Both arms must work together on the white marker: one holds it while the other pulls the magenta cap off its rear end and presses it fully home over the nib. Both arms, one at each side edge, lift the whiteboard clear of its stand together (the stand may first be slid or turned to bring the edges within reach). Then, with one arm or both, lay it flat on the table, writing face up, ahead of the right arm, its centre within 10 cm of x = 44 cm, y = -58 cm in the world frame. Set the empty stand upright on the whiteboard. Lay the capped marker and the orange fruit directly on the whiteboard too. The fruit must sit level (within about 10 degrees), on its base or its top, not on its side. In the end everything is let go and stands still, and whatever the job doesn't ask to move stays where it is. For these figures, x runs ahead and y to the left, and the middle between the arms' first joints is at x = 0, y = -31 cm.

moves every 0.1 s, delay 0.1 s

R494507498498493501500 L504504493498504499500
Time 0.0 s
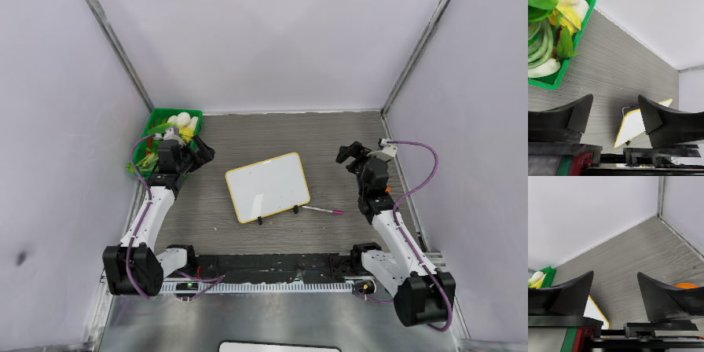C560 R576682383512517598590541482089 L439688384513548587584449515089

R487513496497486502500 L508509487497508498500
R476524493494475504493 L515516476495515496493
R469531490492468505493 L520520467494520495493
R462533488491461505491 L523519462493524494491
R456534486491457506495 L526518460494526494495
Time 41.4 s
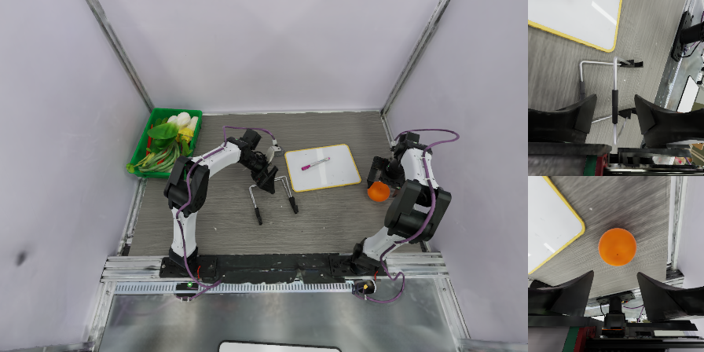C560 R609717362507599514592499461088 L503721368573566482527449418074

R501500502
R501499502
R501498502
R501498502
R501498502
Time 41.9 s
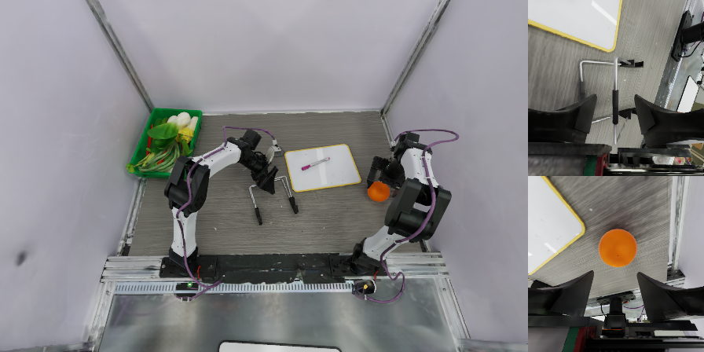C560 R609718362507599514592499461088 L503721368573566482527448419074

hold
hold
hold
hold
hold
L500499500500500500460
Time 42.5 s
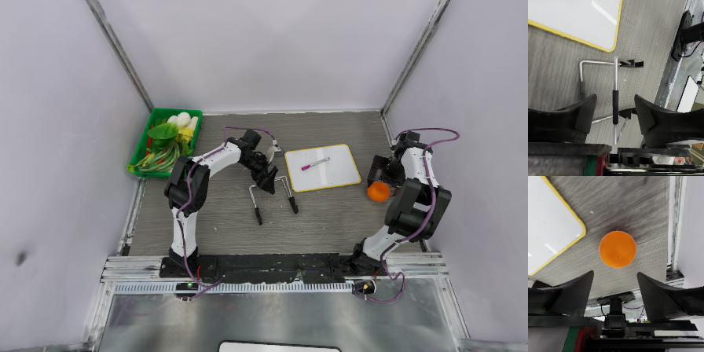C560 R609718363507599515592499461088 L503721368573566482527448419074

L500499500500500500460
L500499500500500500460
L500499500500500500463
L500499500500500500468
L500499500500500500485
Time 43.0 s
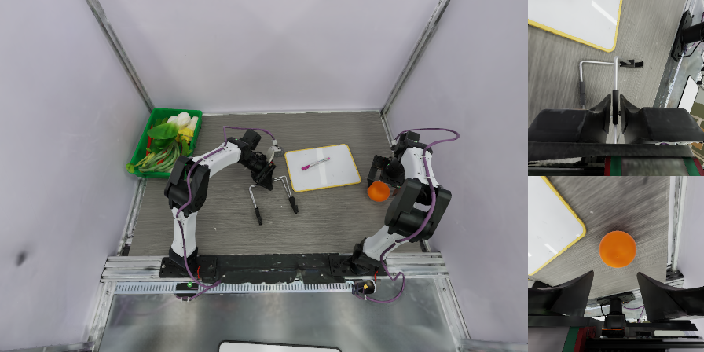C560 R609718363507599515592499461088 L503721368573566482527448419011

L500499500500500500493
L500499500500500500493
L500499500500500500493
L501490501502500498493
L501481502505500497493
L506466505503495498493
L511451509502490499493
L517445515502482499493
L522443518501477499493
L525454516501473498493
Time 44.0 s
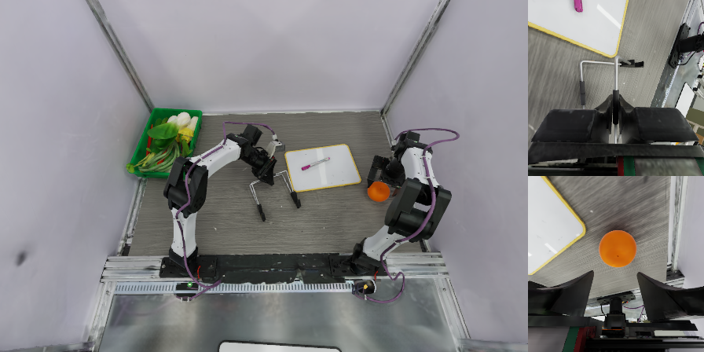C560 R609718363507599514592499461088 L505715371573567488535449421007

L527465520501471498493
L528473524502470498493
L528477526503469497493
L527478527504468497493
L527479527504468496493
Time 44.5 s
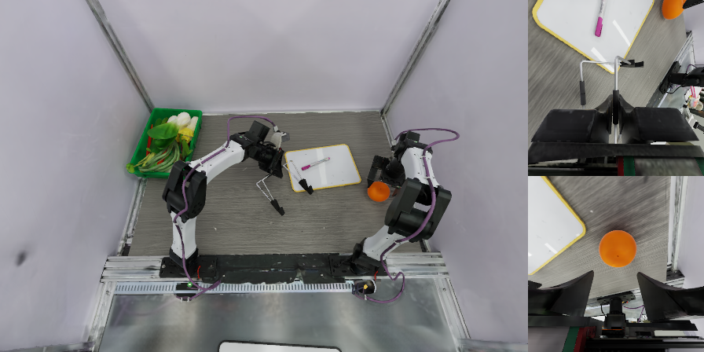C560 R609718363507599514592499461088 L514710376571570509558449436007

L527480528505468496493
L526481529505467496493
L527482530505467496493
L528483532505467495493
L529483535506467495493
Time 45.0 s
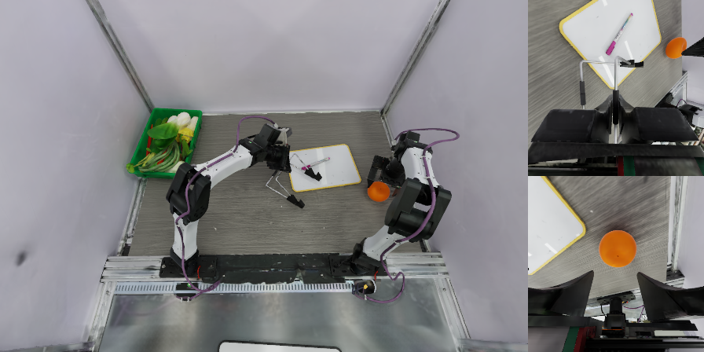C560 R609718363507599514592499461088 L522709382562572531577452458007

L529482537506466495493
L528482537507466495493
L528482536507466495493
L525487533506466495493
L523493531505466496493
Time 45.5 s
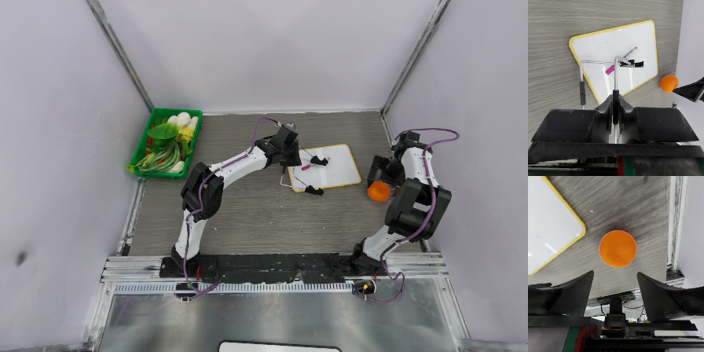C560 R609718363507599514592499461088 L532709390548571551587453484007

L519506528504468497493
L516515526504469497493
L509519521505476497493
L505518517505481497493
L502508514506487497493
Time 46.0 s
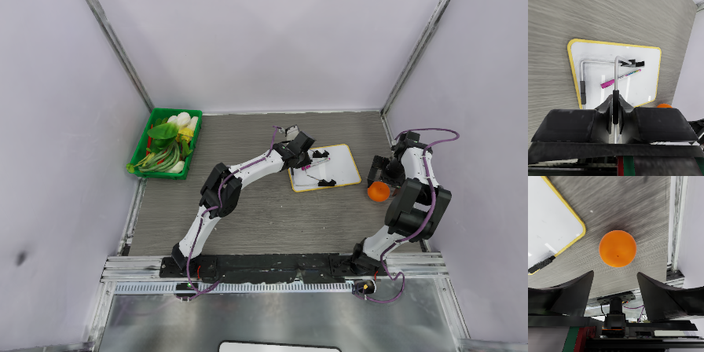C560 R609718363507599514592499461088 L539718396532571563588453509007

L501504512506490498493
L500502510505493498493
L499501508504494499493
L499500506504495499493
L499500506504495499493
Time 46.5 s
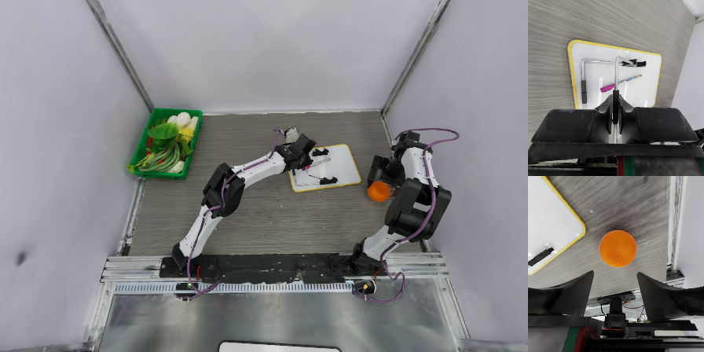C560 R609718363507599514592499461088 L540720398529570566586451513007

L499500506504495499493
L499500506504495499493
L499500505504496500493
L500499504503497500493
L500499502
hold
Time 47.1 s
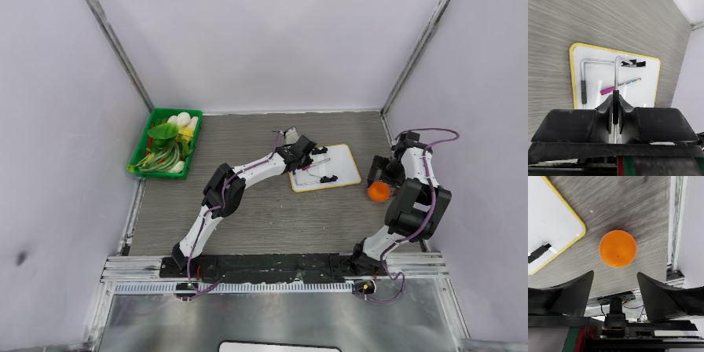C560 R609718363507599514592499461088 L540720399527567569586451515007

hold
hold
hold
hold
R503507502 L500501500499501500540
R507515504500501500500 L500501500499501500540
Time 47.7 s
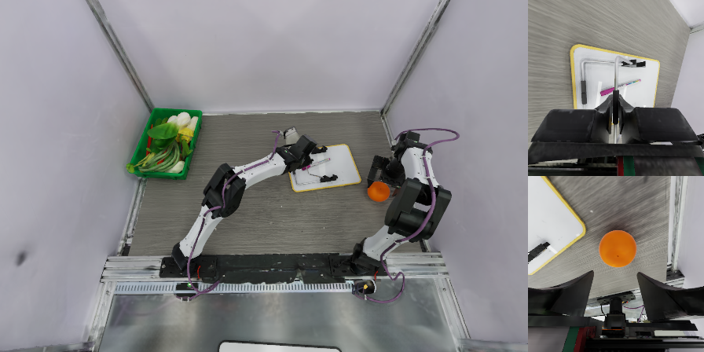C560 R609718363507599514592499461088 L540719400526567570585450516009

R508528506 L500501499499501500540
R509538508 L500501499499501500526
R507543506 L500501499499501500522
R506543507 L500501499499500500513
R506532507503500498500 L500492499500500499500
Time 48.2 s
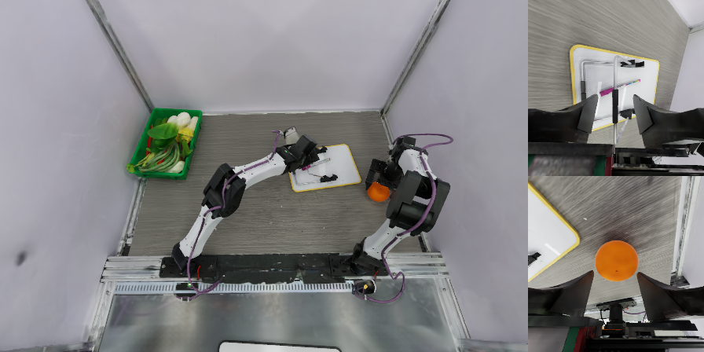C560 R610728364506599512592499460088 L540719400526567570585450515069

R505522507503500498500 L501484500501500498500
R504512504503500498460 L497476499
R503508502502500499460 L492468499
R502507500501500499460 L485456499
R501507499501500500460 L480443498
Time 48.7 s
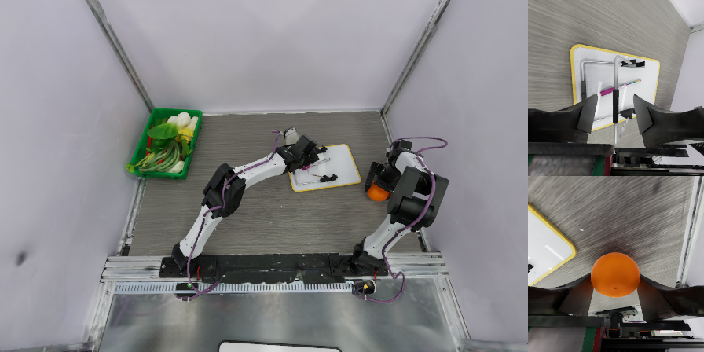C560 R611733366507599514592499460077 L539720400526567569586451516069

R502499501504500498460 L468431499502499497500
R503491503506500497460 L456427503503497496500
R496478508504501498490 L452437506503496497500
R489467513501502499490 L453455505501496499500
R476467525500503500490 L469474501
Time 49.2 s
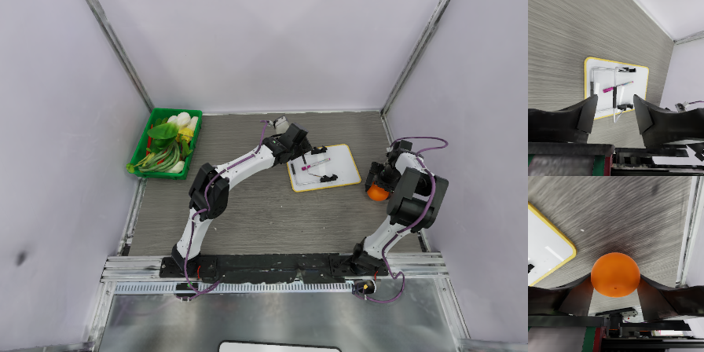C560 R611732367507599515591500459077 L529702401525564572583447518069

R466470536499505500490 L482489495
R457484538498507500490 L491493493498502502500
R455496535495509501490 L493491493
R457500533496510500490 L494489494
R460496536497511499490 L494488495
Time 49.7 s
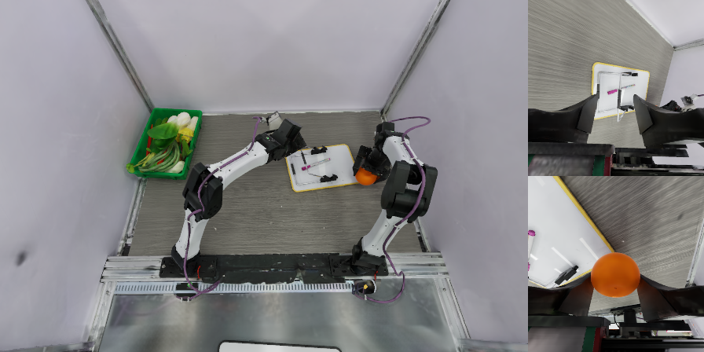C560 R597725382506599516591501458077 L524700402523565572583449520069

R463498537499511498490 L495487496
R464501536499511498490 L496487497
R474512525499509498490 L497490499
R483519515498508498490 L498496501
R493518506499506498490 L498502502
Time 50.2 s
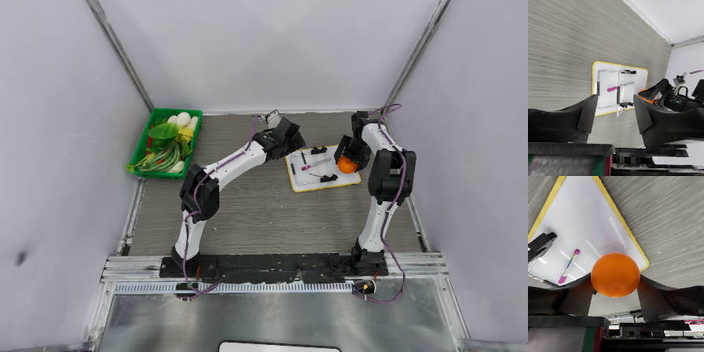C560 R582729395507599514588501452077 L524696400525565572584448518069

R499514506501505497490 L499505502
R502506506502503497490 L499505501
R502503504502502497490 L500505500
R502504502501502497490 L501504500
R501504501501502497490 L501503500
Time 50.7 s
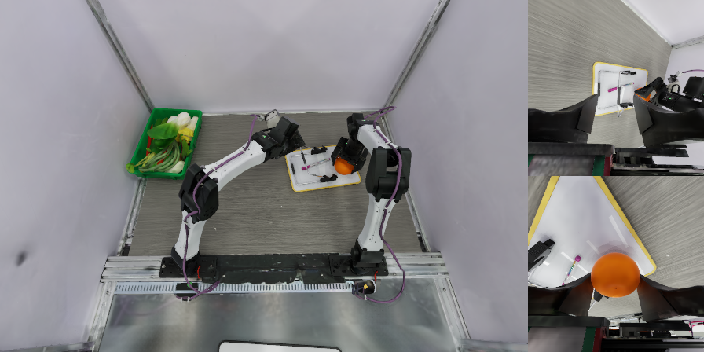C560 R581732397507599513586500449077 L523696400524565572584448518069

R501504499500502497514 L501502501
R501504498499501498513 L501502501
R501503497499501498512 L502502501
R501503497 L501502501
R500502498 L501502501
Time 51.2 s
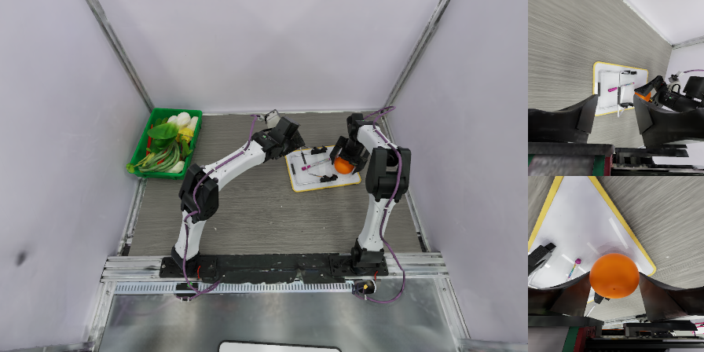C560 R582733397509599513585499447088 L523696400524565572584449519069

L501502501
L501502501
R499493501502499500500 L501502501
R500486503504500500500 L501501501
R498472500503500500500 L501502501
R496458496 L501502501
R495444491501500500500 L501502501
R495430490
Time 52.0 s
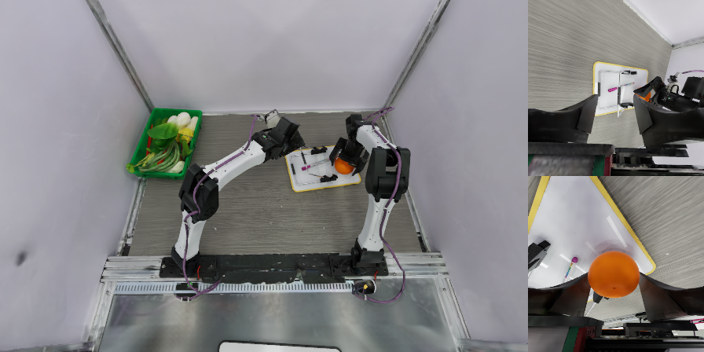C560 R581732395510599511585497447088 L523697400524565572584449519069

R496427478503500500500
R498432462
R499445456
R500459457 L501498500
R500476470 L501498500
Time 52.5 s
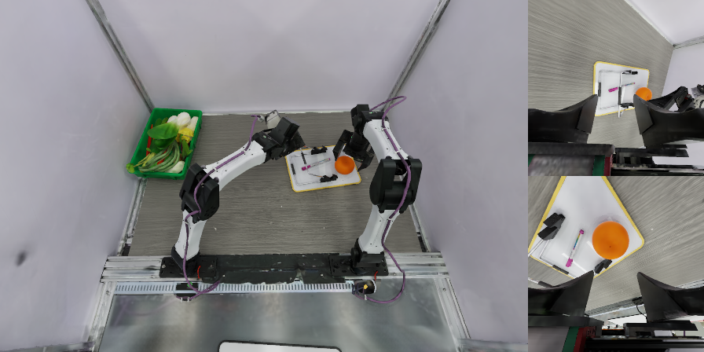C560 R580712388510598515585499447088 L523697400524566571584449519069

R500488481 L501498500
R500493489 L501498500
R500493492 L501498500
R500492493 L501498500
R500492495 L501498500
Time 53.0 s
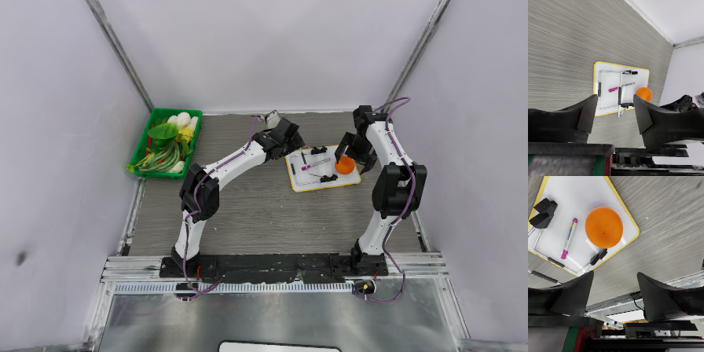C560 R580709383510599512585498447088 L523697400524566571584449519069

R500492497 L501498500
R500493498 L501498500
R500496500 L501498500
L500498500
hold
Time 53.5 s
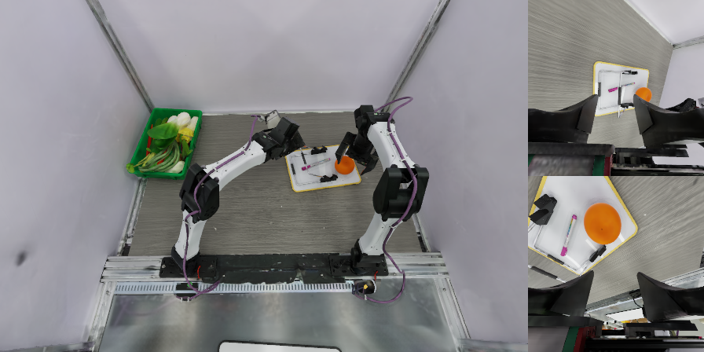C560 R580707381510599513585498447088 L523697401524566572584449519069

R500501502
R500501502
R500501502
R500501502
R500501502
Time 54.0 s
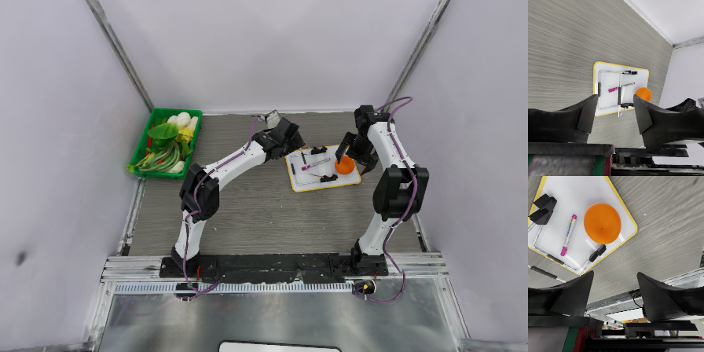C560 R580707381510599513585498447088 L523697401524566572584449519069

hold
hold
hold
hold
hold
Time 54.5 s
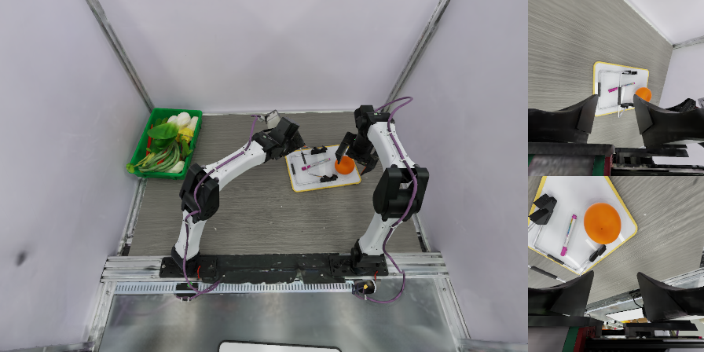C560 R580707381510599513585498447088 L523697401524566572584449519069

hold
hold
hold
hold
hold
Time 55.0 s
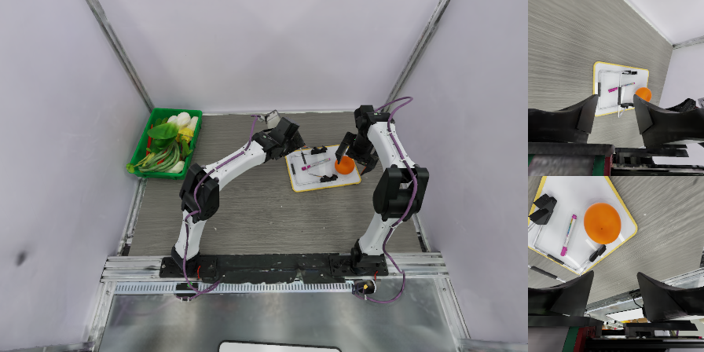C560 R580707381510599513585498447088 L523697401524566572584449519069

done
